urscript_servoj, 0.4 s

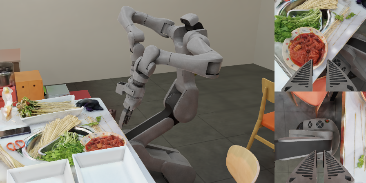R joints 29 -11 -110 -112 112 -68 -5, 63 34 117, 0 0 -100, 100 5 0, 21. L joints 40 84 37 -121 -51 75 -41, 223 318 136, 25 -24 -94, -71 -71 0, 44. Base. Camera 580 1705 831, -28 -90 -34, -96 30 0
servoj([0.4993, -0.1838, -1.9180, -1.9617, 1.9470, -1.1862, -0.0872]) # right
rq_move(210) # right
servoj([0.6988, 1.4657, 0.6503, -2.1119, -0.8924, 1.3033, -0.7170]) # left
rq_move(162) # left
set_base([0.000, 0.000, 0.0000])

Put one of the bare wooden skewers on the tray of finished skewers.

rq_move(211) # right
rq_move(161) # left
set_base([0.019, 0.004, 0.0000])
